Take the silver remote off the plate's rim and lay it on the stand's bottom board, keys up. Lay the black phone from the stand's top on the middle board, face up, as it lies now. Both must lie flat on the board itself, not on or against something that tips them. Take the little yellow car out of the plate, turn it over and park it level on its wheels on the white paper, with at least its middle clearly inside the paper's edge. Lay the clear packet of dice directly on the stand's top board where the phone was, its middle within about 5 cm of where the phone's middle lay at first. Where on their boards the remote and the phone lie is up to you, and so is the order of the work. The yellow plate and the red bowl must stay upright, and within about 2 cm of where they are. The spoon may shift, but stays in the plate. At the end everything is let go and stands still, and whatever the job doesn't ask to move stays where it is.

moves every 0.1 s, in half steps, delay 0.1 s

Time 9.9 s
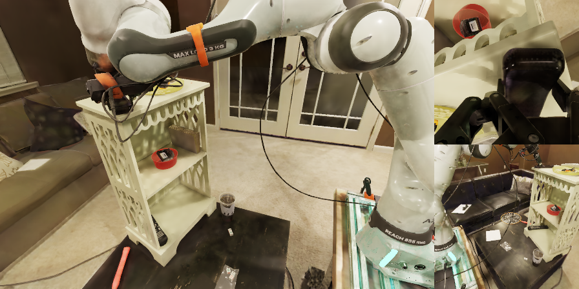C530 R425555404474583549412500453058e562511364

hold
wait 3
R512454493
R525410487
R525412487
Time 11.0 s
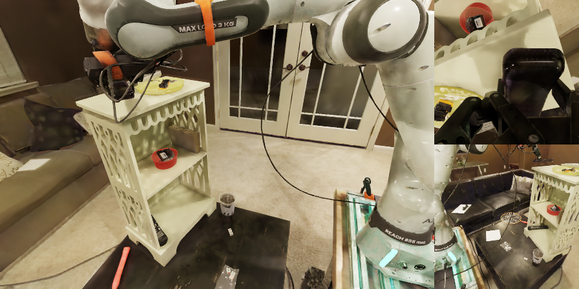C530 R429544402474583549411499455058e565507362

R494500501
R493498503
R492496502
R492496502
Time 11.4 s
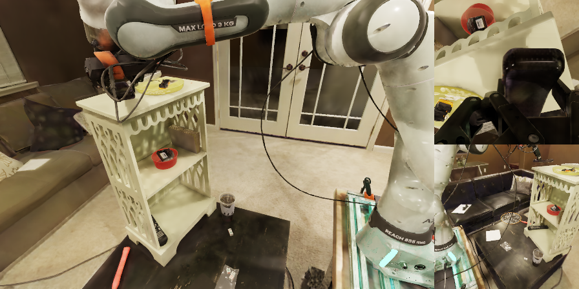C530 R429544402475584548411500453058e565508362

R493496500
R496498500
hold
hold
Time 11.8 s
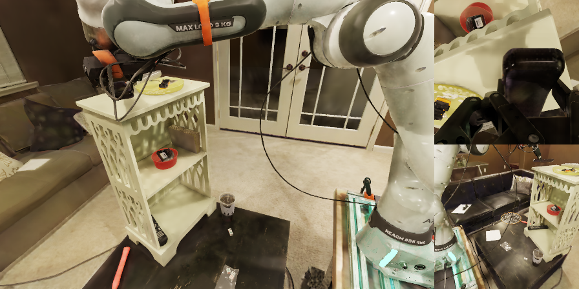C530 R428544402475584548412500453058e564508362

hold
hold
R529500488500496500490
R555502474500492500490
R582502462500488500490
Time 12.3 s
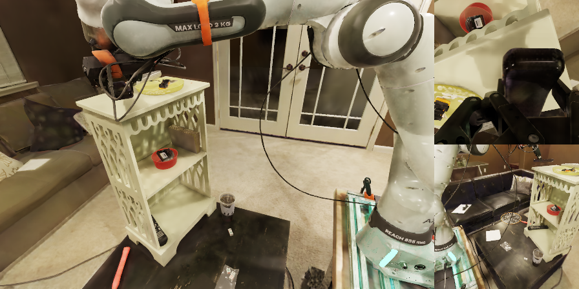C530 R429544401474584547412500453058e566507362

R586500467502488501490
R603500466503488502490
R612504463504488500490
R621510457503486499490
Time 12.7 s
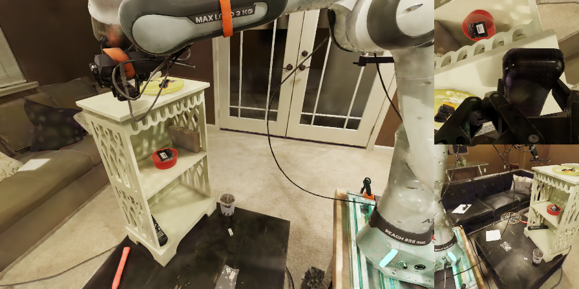C530 R437543396472584546415499448058e575499360

R608512462503488499490
R609518463503486502490
R611524465503486502490
R618532462503484502490
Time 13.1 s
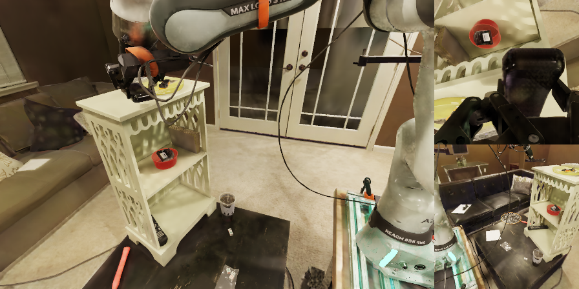C530 R448543391469585543418499443058e588492356

R605530470503486502490
R599546476503486502490
R594564484503484502490
R591582488503482502490
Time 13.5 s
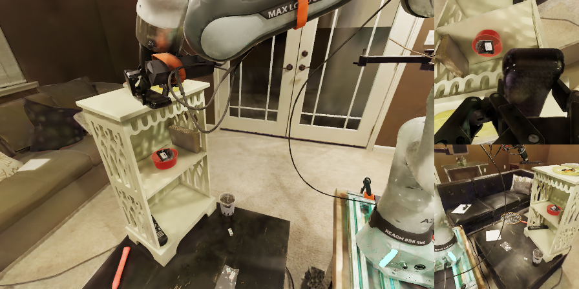C530 R457546386467585541422500438058e599488352

R577570495503484502490
R563578502503486502490
R549584508503486502490
R542596513502486504490
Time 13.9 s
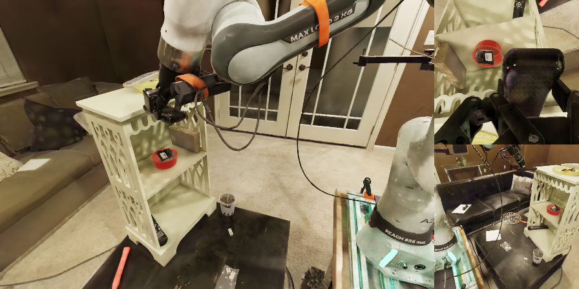C530 R464556385464585539427500432058e605486349

R536582511502488504490
R531584515505488503490
R525586516505486503490
R520596517505484503490
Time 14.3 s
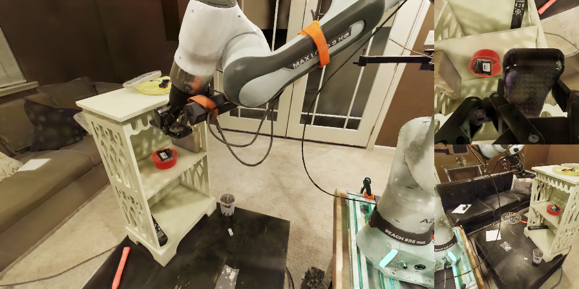C530 R467568387462585536430499428058e606486350

R516584515505486503490
R515588517503486502490
R514590516503486502490
R514598516503484502490
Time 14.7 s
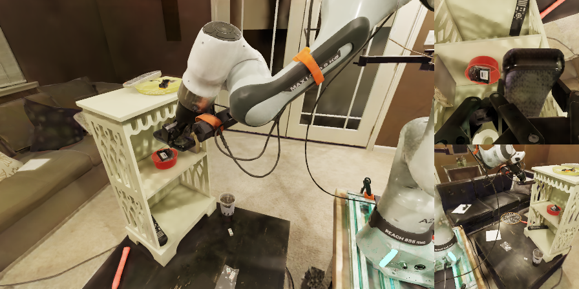C530 R468580389460585534435500424058e603487352

R514584511502488504490
R510588511501488503490
R503588509500488504490
R501596510500488504490
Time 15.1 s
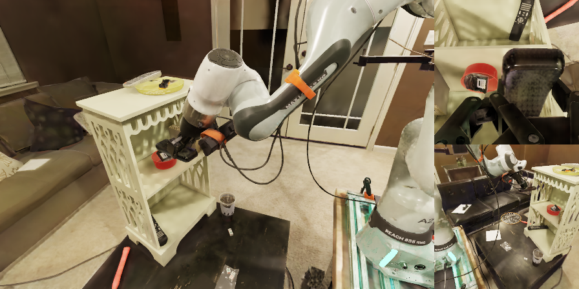C530 R467592393458585533440502420058e597488356

R501582506498490506490
R492582509497490505490
R480578513497490505490
R469580518496490507490
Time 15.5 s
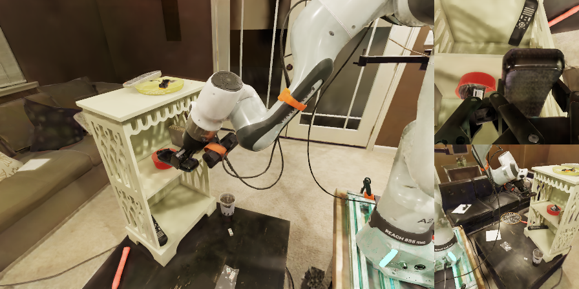C530 R467604396457584532445503417058e590491362

R471568512494492506490
R460566514494494506490
R449562517494496506490
R437562521496498507490
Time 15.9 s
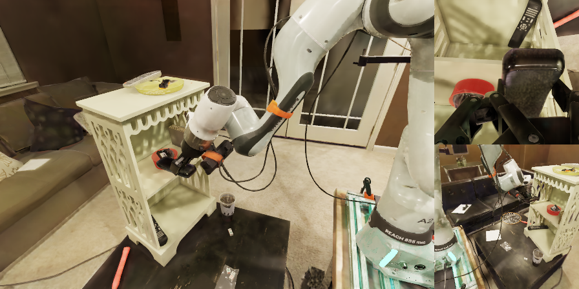C530 R462615402456584530448503415058e581497368

R446552513496500507490
R439550513494500506490
R431546515494498506490
R422542521494498506490
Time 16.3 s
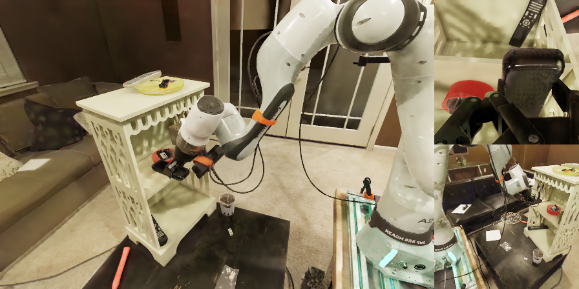C530 R455621407456584530448503415058e574503373

R435536515494498506490
R432538520495498504490
R430540524
R427540529
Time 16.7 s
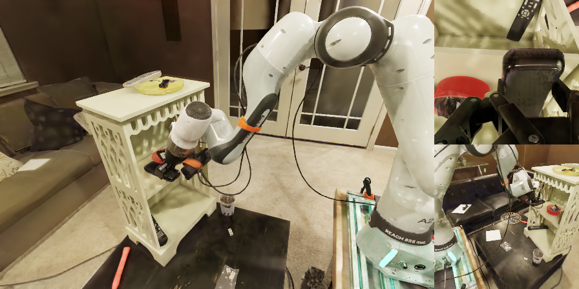C530 R445626412454584530448502415058e567511377

R437534521
R445538515496498502490
R455540511494498501490
R462538507494498501490
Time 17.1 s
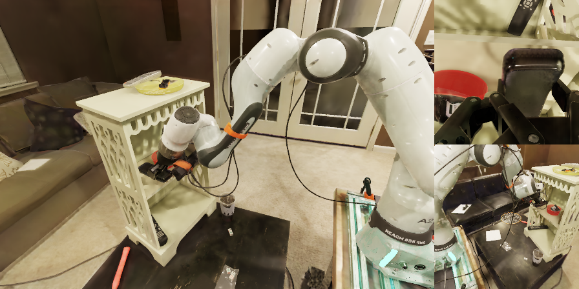C530 R437631417454584530448503415058e561520380

R467534503493498503490
R474528500493498503490
R478522498493500503490
R482518495493500503490
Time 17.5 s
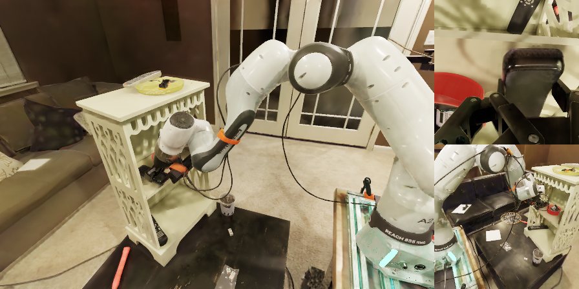C530 R432637420454584530448502415058e557526382

R484514495
R487514494
R487514494
R491512492
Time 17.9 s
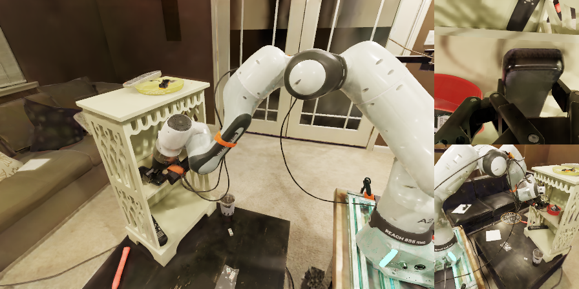C530 R430639421454583530448502415058e555529383

R495508490494498501520
R499504487494498501520
R500502486494500501520
R503504485494500501513
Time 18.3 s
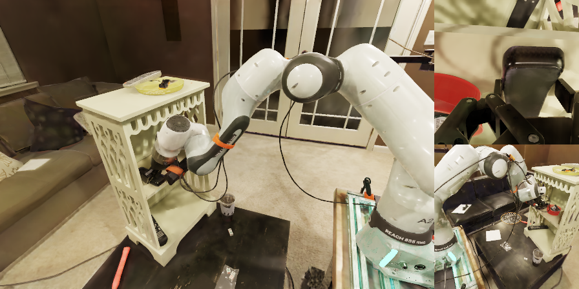C530 R428639422453583530448502414074e555531383

R508508484493500500500
R510510485
R511508490
R512506493
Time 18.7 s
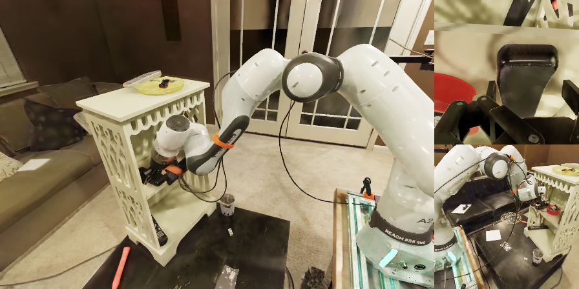C530 R428639420453583529448500414078e555531384

R509504494
R506500494
R505498496
R503496499
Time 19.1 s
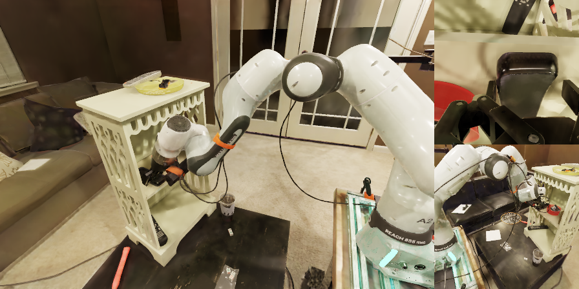C530 R429641420453584528448499415078e555531385

R502494501
R502494501
R502494501
R502494501
R502494501
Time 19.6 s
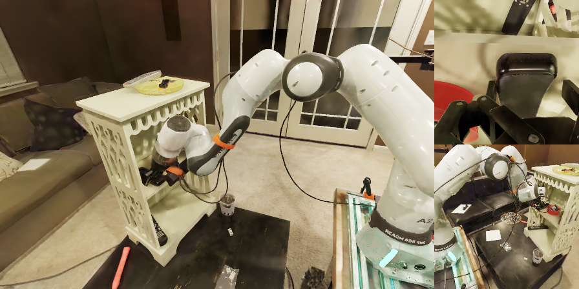C530 R429640420453584528448499414078e555531384

hold
hold
hold
hold
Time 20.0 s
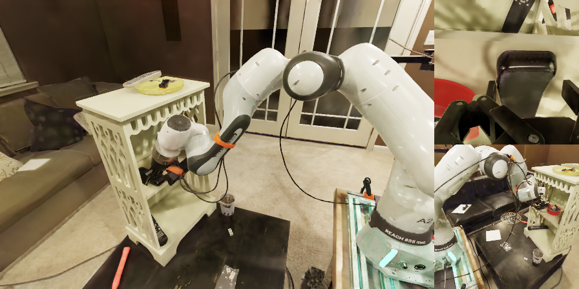C530 R429640420453584528448499414078e556530384

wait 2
R521488485
R545474472
R565460461
R562460464
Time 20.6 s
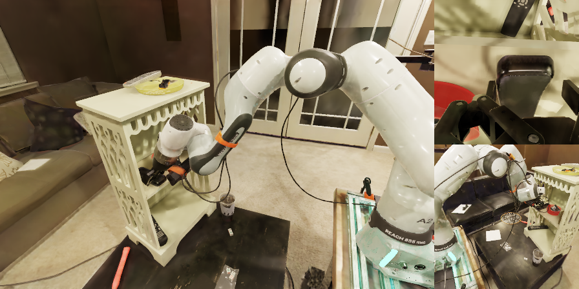C530 R432638417453584526450499414078e558526383

R577432459502508501500
R588410452502514504500
R595382452500522507500
R599362454501526510500
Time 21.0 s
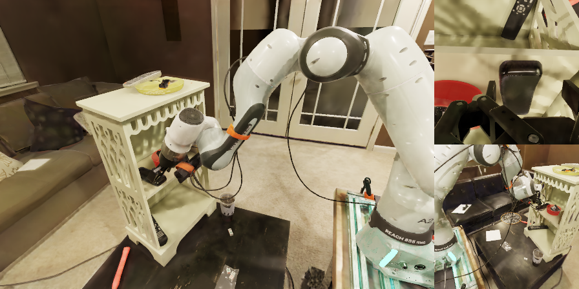C530 R440630413453584527447498415078e563516378

R596350458500530512500
R596348462500532512500
R591348470498534511510
R584346480499534509510
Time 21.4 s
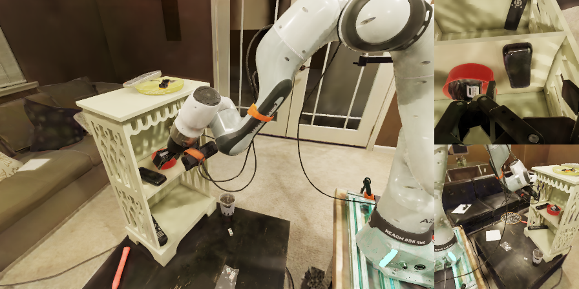C530 R451609408451581532438493422079e577500369

R569342492498536511508
R555340500498536511500
R538340508496534509500
R525342516496532509500
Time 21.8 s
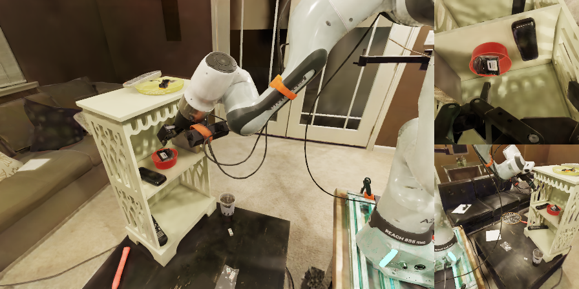C530 R461583408452578540425488435088e595490359

R514342523497530508500
R505342529499528509500
R491340537499530509500
R477340542498530511500
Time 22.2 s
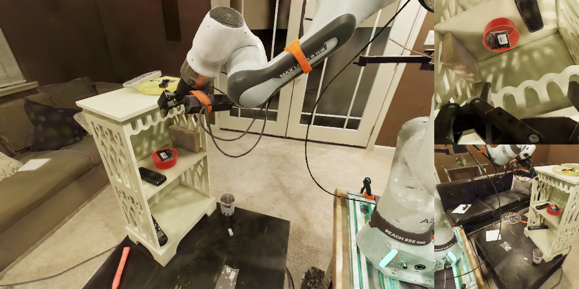C530 R465560413454576546417482447088e604487355

R450354556497534512500
R428366568497536512500
R407406571495534511500
R390442572495532511500
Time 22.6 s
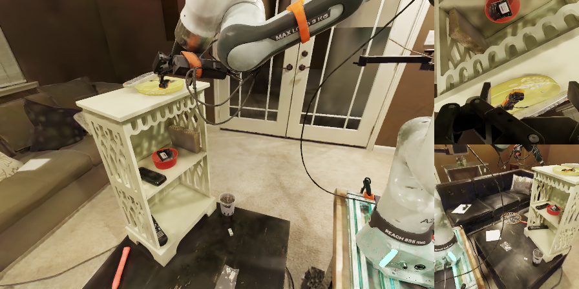C530 R463539421457574552411477460088e603487355

R379472569493530510500
R395488556495524508500
R392496556497522508500
R394498558499522509500
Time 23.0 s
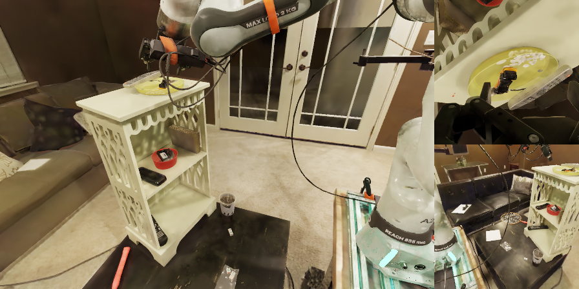C530 R453536429460574554409473469088e594490359

R392496561501524510500
R403496554502520508500
R408498550502520508500
R417498547503518507500
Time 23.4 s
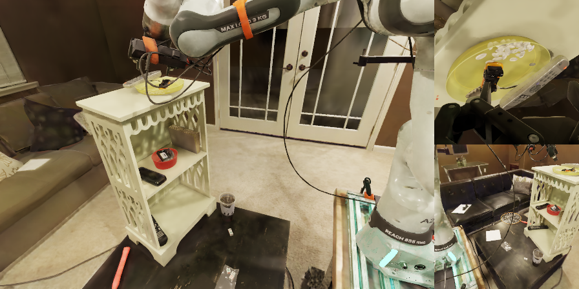C530 R443537435461574555408470476088e583495364

R424496544503518507500
R432496539504516505500
R439496535504516505500
R448496528504514505500
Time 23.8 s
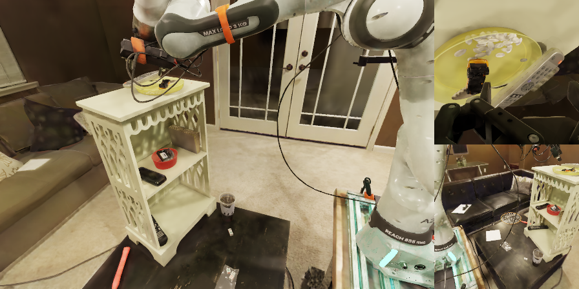C530 R435537440462574556407468480088e574501368

R453498525504514505500
R457498522504512505500
R460498522504512505500
R461498523505512503500
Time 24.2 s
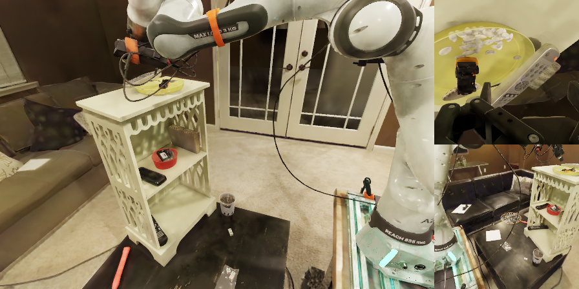C530 R432537442463573557407467482088e570505369

R466498519503512502500
R471498515503512502500
R474498511503510502500
R479500510503510502500
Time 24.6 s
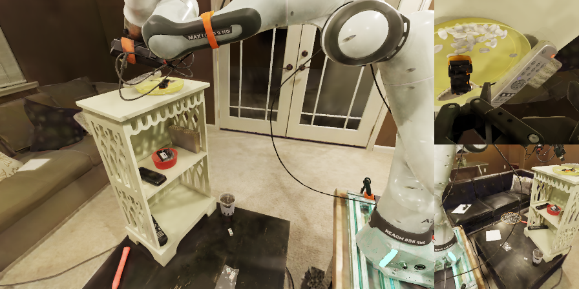C530 R430537444464573557407467484088e567508370

R480500509503508502500
R483500508503508502500
R483496508505506503500
R486488507504506505500
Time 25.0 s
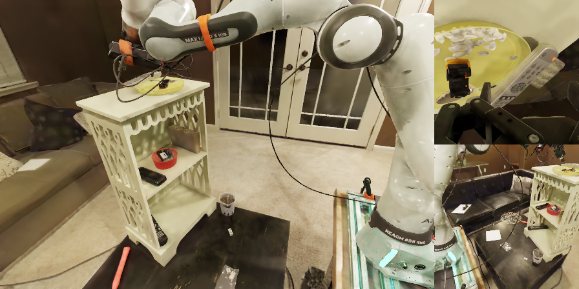C530 R429540444465573558407468485088e565510370

R491480506504504505500
R497478505
R502482501
R504492500
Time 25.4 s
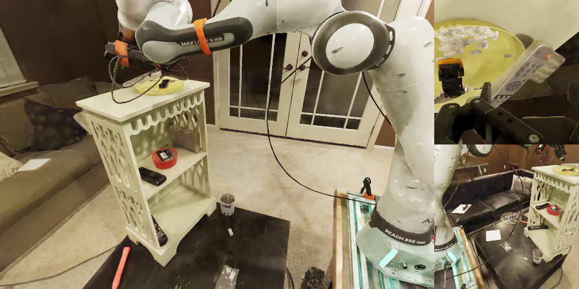C530 R427537445465572560407466487088e563512371

R503500499
R504504498
R504504498
R504504498
R504504498
R504504498
R504504498
R504502498
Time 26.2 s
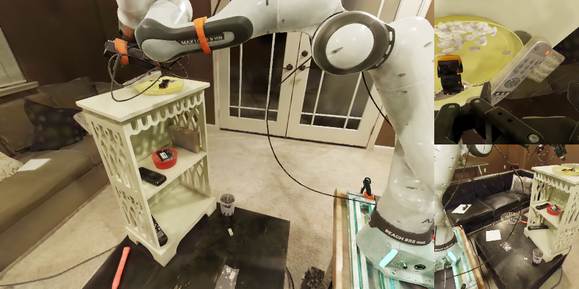C530 R427537445465572560407466487088e563512371

hold
R504498498
R503496499
R503496499
R506496506486504507487
